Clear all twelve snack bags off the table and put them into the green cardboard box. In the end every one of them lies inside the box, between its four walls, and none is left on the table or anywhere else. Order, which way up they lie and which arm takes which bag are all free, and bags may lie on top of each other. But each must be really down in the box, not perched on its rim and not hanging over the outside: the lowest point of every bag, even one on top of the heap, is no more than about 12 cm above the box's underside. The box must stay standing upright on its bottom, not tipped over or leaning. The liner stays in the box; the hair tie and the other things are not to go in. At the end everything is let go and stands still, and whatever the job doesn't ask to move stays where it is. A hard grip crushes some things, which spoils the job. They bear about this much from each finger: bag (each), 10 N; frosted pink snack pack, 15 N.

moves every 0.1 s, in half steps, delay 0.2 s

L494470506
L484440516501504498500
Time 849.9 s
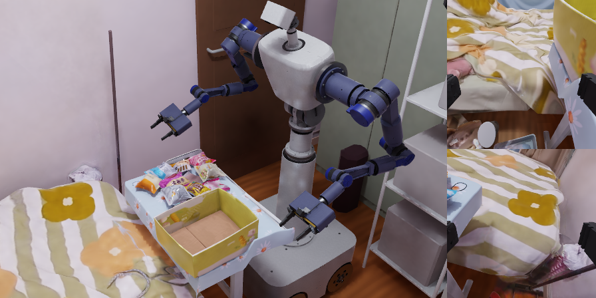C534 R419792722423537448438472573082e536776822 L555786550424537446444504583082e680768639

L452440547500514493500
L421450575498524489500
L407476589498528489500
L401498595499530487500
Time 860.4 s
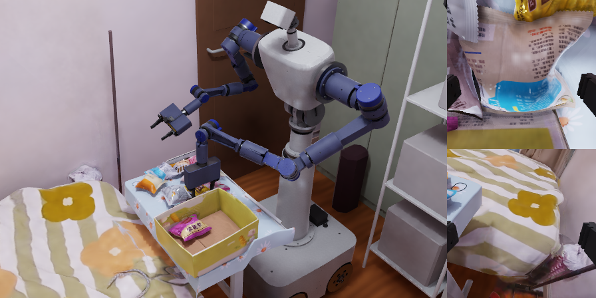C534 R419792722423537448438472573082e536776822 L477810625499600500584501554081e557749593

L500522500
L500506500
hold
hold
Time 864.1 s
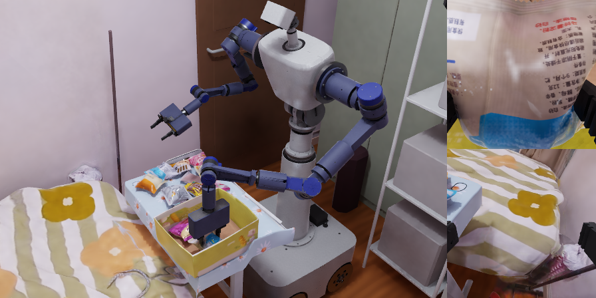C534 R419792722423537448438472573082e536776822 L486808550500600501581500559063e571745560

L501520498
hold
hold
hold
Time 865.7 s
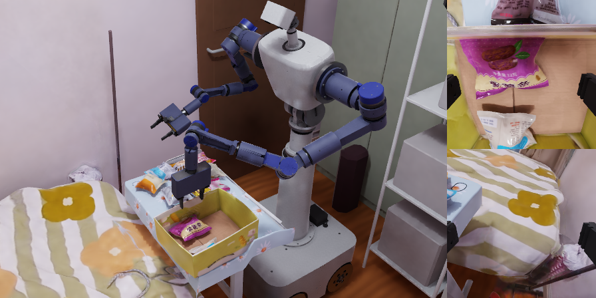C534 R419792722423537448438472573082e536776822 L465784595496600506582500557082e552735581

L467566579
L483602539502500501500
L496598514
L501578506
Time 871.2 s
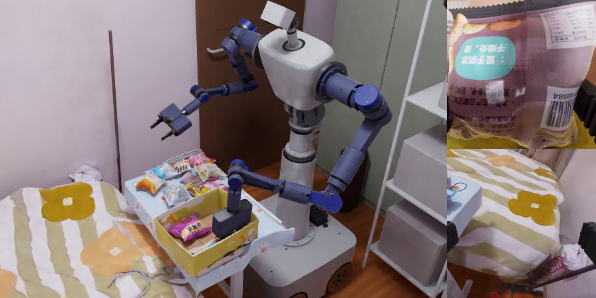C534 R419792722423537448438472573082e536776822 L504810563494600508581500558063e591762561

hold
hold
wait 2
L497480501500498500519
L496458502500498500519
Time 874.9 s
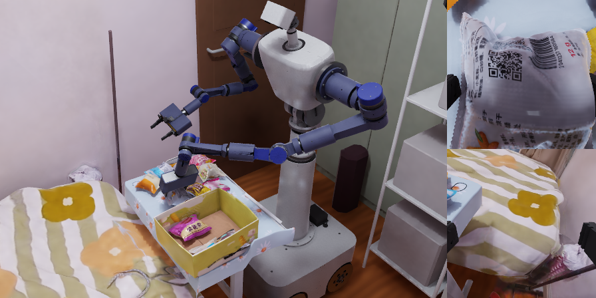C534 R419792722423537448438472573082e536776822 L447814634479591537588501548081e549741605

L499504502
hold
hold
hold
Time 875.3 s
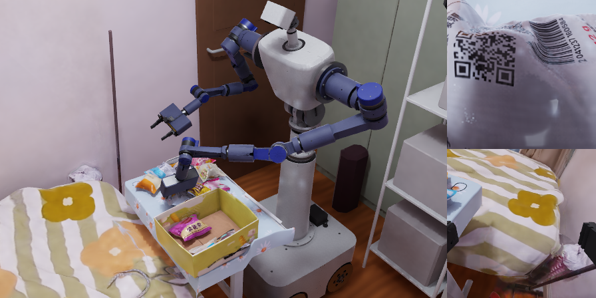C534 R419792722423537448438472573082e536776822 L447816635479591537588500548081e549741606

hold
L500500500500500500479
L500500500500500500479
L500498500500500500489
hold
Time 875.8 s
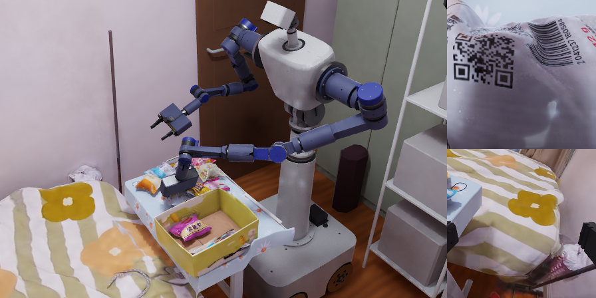C534 R419792722423537448438472573082e536776822 L447816635479591537588500548064e549741606

L501476498
L500456500
L503422492
L507396486
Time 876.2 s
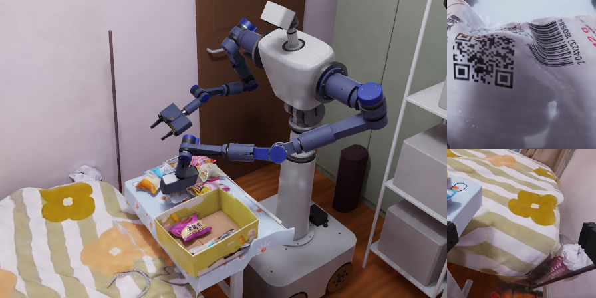C534 R419792722423537448438472573082e536776822 L447811636479590538588500548063e549741604

L512400474
L516412465e504492447
L511456476e502492465
L503490492
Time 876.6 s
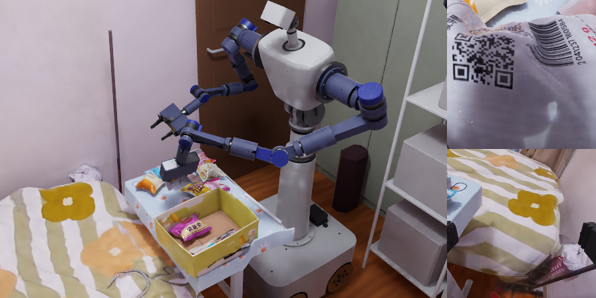C534 R419792722423537448438472573082e536776822 L450790631479590537588500548063e550740598

hold
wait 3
L509474489
L519450479
L543448449500496500500
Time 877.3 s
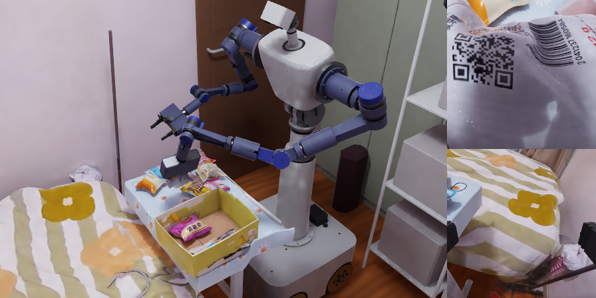C534 R419792722423537448438472573082e536776822 L451787629480591537588500547063e551741592

L568456420500492500500
L577468409500492500500
L580474404500492500500
L583488404500490500500
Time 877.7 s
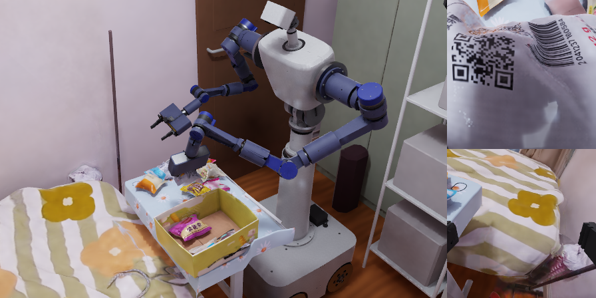C534 R419792722423537448438472573082e536776822 L463777615478591536586500551063e558746582

L586498403500490500500
L562548428500492500500
L540596454500492500500
L523620479
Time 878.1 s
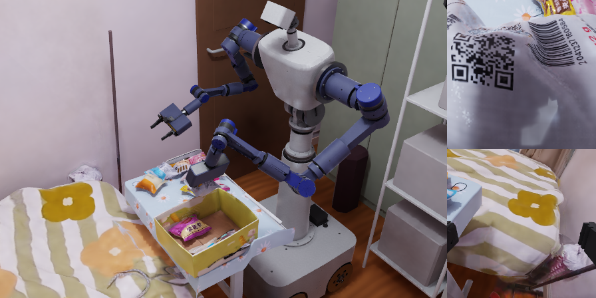C534 R419792722423537448438472573082e536776822 L480781595475590535581501558063e573757572

L508626496e539544528
L503608502e526534529
L503586502
L502556501
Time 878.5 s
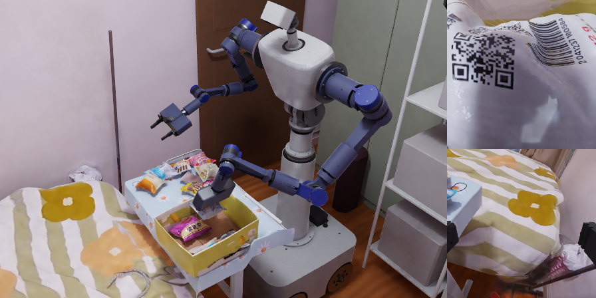C534 R419792722423537448438472573082e536776822 L482803594475591534581500559063e582764573

L500536500
L500518500
hold
hold
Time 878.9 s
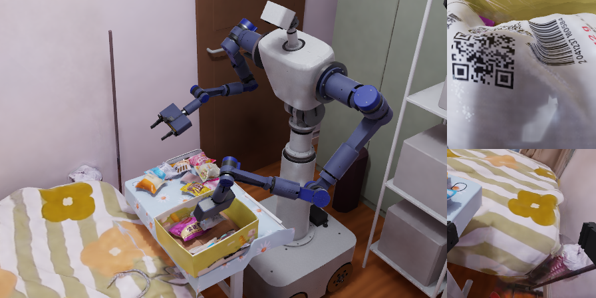C534 R419792722423537448438472573082e536776822 L482811593475590534581500559063e584767575

hold
L500478500500500500520
L500456500500500500520
L498420499500502500509
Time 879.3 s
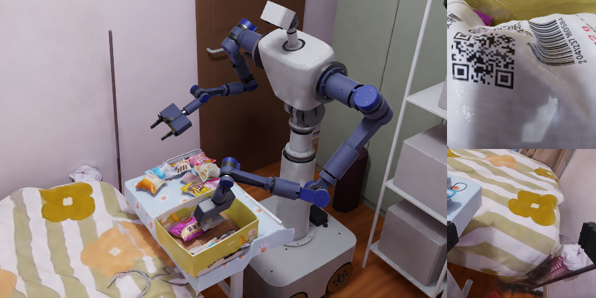C534 R419792722423537448438472573082e536776822 L482809593475591534581500559077e583766575

L500392500
L497382519497502498500
L496384538495504497500
L496422579494506498500
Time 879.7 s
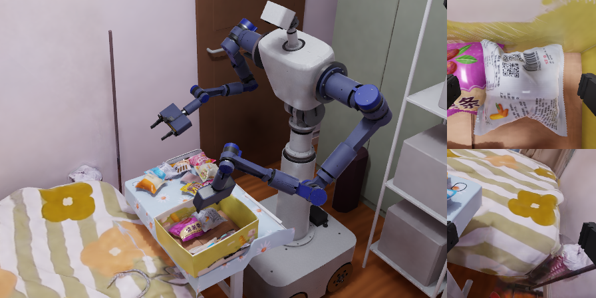C534 R419792722423537448438472573082e536776822 L482790595476591534581500559082e578762574

L496460610494506498500
L498498621495506497500
L498520621495506497500
L499530624495506497500
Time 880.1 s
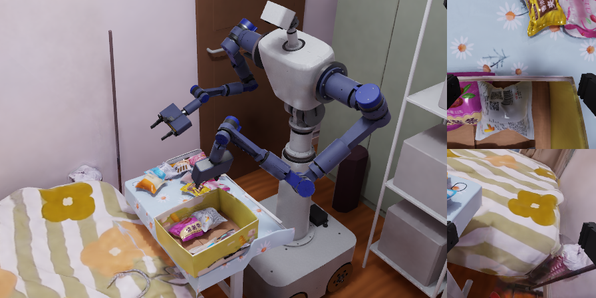C534 R419792722423537448438472573082e536776822 L481779616479593531583500555082e569758582

L499530624495506497500
L500530627493508496500
L499530624493508496500
L498530621495506497500e485496581
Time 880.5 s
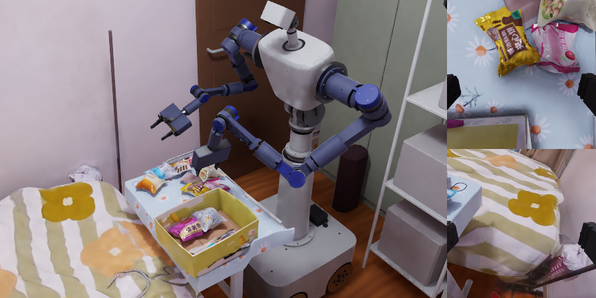C534 R419792722423537448438472573082e536776822 L481786642484595527586500551082e565759596

L498530621497504498500e486492579
L500538620497504498500
L499546610495504497500
L501550575
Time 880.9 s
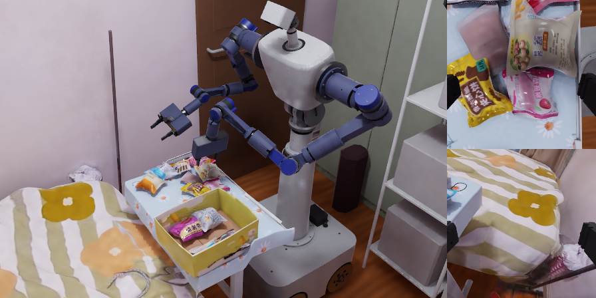C534 R419792722423537448438472573082e536776822 L480794668487596524588500548082e561757612

L502548544
L502530518e499498497
L501510503e494496487
hold
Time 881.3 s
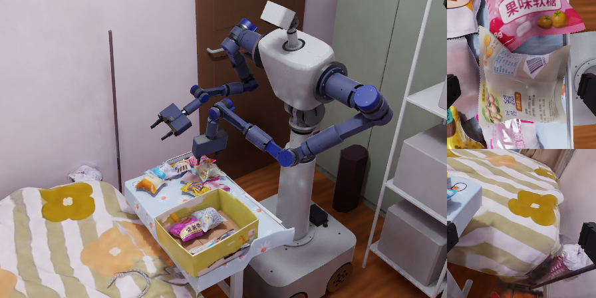C534 R419792722423537448438472573082e536776822 L481803680488596523588499547082e561756620

hold
hold
hold
L498508499503502502489
L498516499507502504489
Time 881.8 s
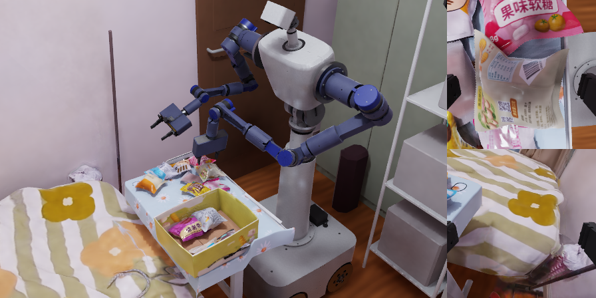C534 R419792722423537448438472573082e536776822 L480803680488596524588499547082e561756619

L501520498507500504495
L500518500507498504500
L498518499508500503500e506508473
L498518499508500503500e506506470
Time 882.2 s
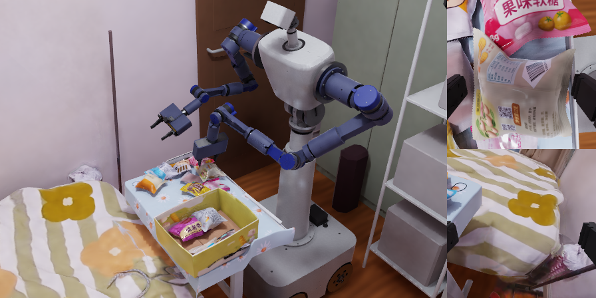C534 R419792722423537448438472573082e536776822 L480806680485595528588500547073e563759616

L498518496507498504500
L499520497507500504500
L500520500508500503500
L500520500508500503500
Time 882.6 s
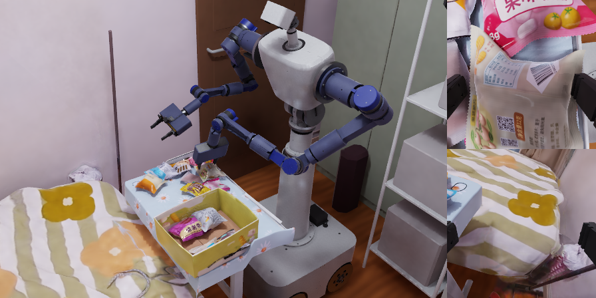C534 R419792722423537448438472573082e536776822 L479811679482592534588500547072e566762612

L500516500507500504500
L500516500
L502518501e501500491
L502518501e499498490
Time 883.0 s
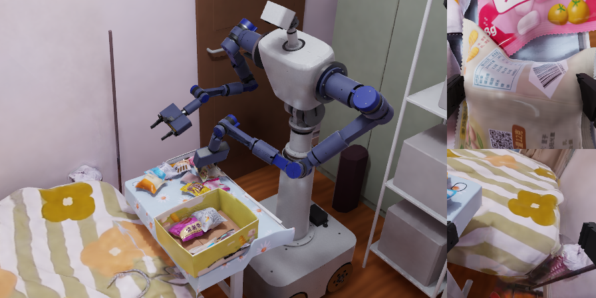C534 R419792722423537448438472573082e536776822 L479813679480590537588500547072e569764611

L499512497
hold
hold
hold
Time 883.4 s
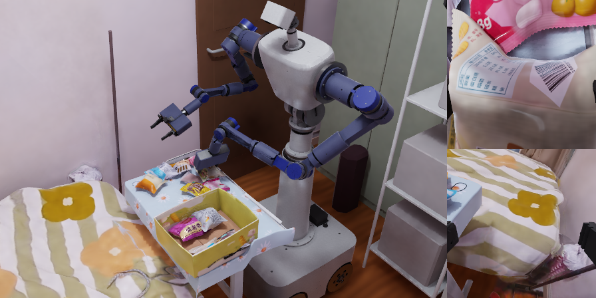C534 R419792722423537448438472573082e536776822 L479816679479591537588501547072e569764610

hold
L500500500500500500482
L500498500500500500482
L500498500500500500491
hold
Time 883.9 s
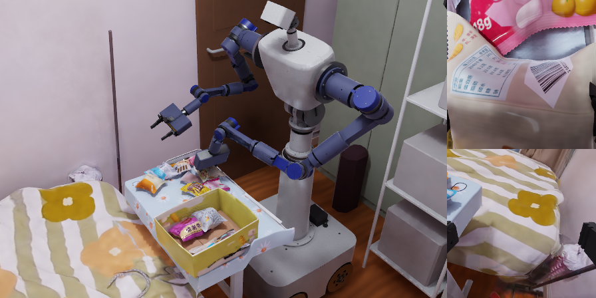C534 R419792722423537448438472573082e536776822 L479816679479591537588501547058e569764610

L500482500
L500466500
L499442497
L500422493
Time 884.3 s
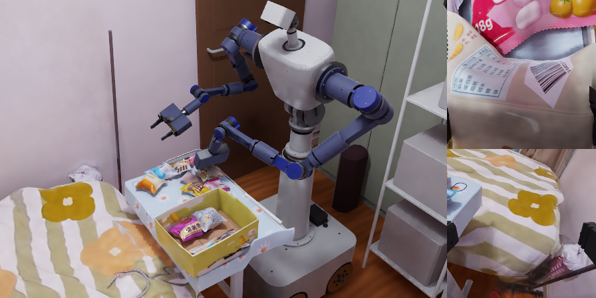C534 R419792722423537448438472573082e536776822 L479813679480591537588501547057e568763609

L499430473
L498446456
L500472471
L500494493
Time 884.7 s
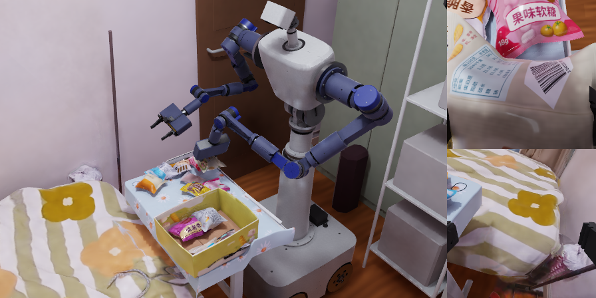C534 R419792722423537448438472573082e536776822 L479799674480591537588500547057e565761606

hold
hold
L500470493
L501440484
L502424446500498500500
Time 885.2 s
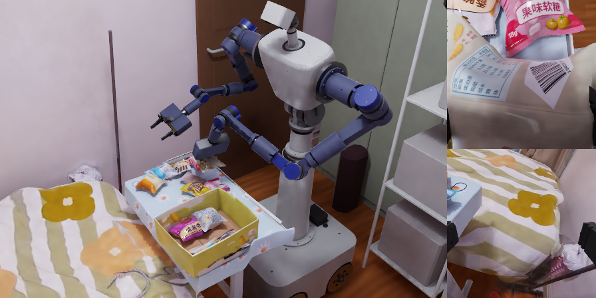C534 R419792722423537448438472573082e536776822 L480796672480591537588500547057e564760603

L507424411
L509446381500494500500
L512470374
L510482370500494500500
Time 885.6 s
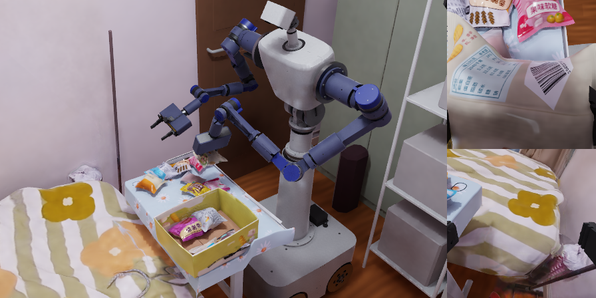C534 R419792722423537448438472573082e536776822 L481780656479590537587500549057e564757594

L509484367500494500500
L513484369500494500500
L513484369500494500500e529500445
L512484366500494500500e528496447
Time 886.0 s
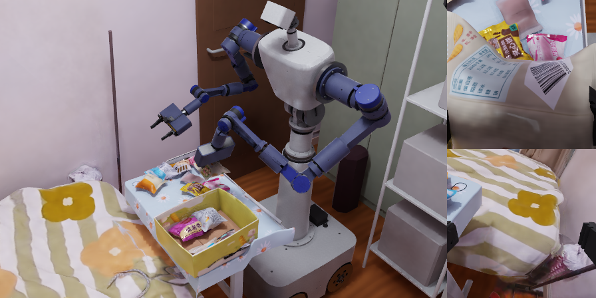C534 R419792722423537448438472573082e536776822 L484777624477590536585500553057e570757577

L511484371500492500500
L511494371498494499500
L513504369498494499500
L511544390
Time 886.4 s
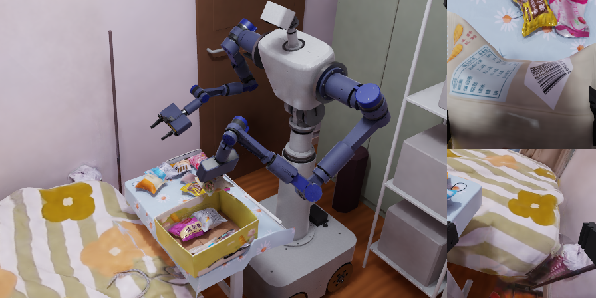C534 R419792722423537448438472573082e536776822 L487775597476591535583500556057e577756566

L509582407500496500500
L507612447
L504626479
L503610495
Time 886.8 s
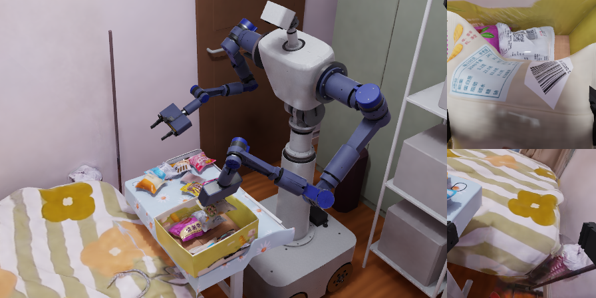C534 R419792722423537448438472573082e536776822 L488793580475591534581500558057e585759562

L503588499
L502562501
L502540501e508516517
L500518500e504510512
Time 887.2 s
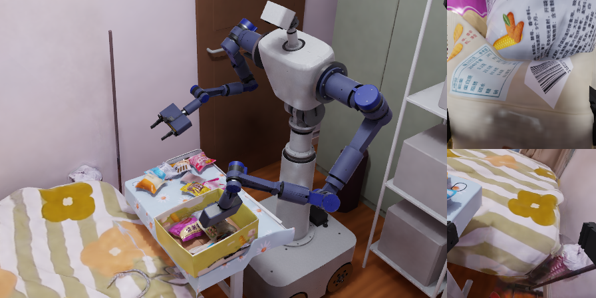C534 R419792722423537448438472573082e536776822 L489809579476591534581499559057e589763564

L502504501
hold
hold
L499476502500498500525
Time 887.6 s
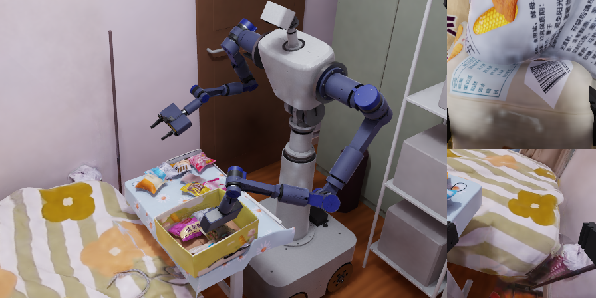C534 R419792722423537448438472573082e536776822 L488811580476591534581500558057e590764565

L499454502500498500525
L494420508501482496513
L491392521499464490500
L478404558499450487500
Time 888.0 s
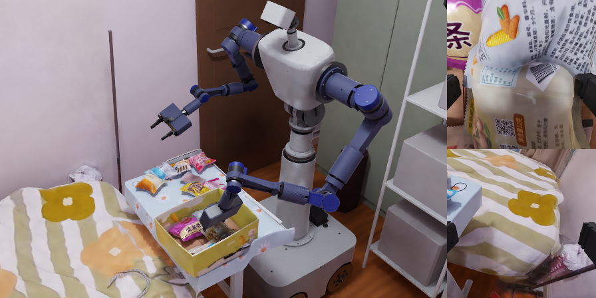C534 R419792722423537448438472573082e536776822 L488799581475591532574497567082e586763567

L469434590498438484500
L468460606499436483500
L467476603499436483500
L470482600499436483500
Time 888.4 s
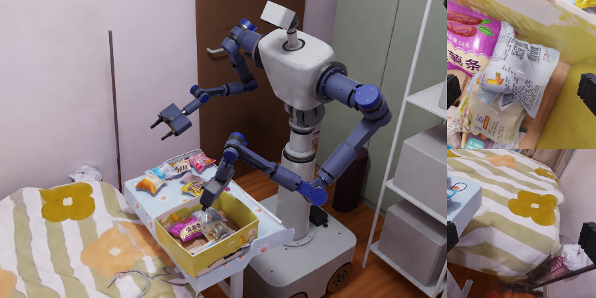C534 R419792722423537448438472573082e536776822 L483786596474594521540491591082e577761575

L471482598499436483500
L469484597499436483500e441474607
L471482598499436483500e444466607
L471482605499434483500
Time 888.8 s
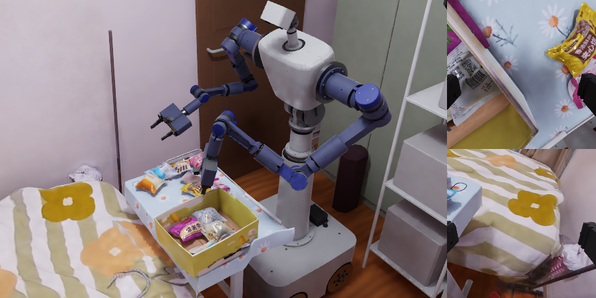C534 R419792722423537448438472573082e536776822 L476784617480598509488489599082e563757595

L468482606499436483500
L471520598501436481500
L473554590499436483500
L485584559499450487500e485470541
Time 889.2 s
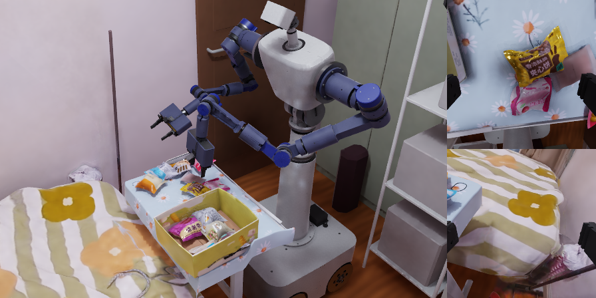C534 R419792722423537448438472573082e536776822 L470783639491600502439493579082e553748615

L494610523501462488500e497490512
L501600498500478493500
L502576501
L502540501
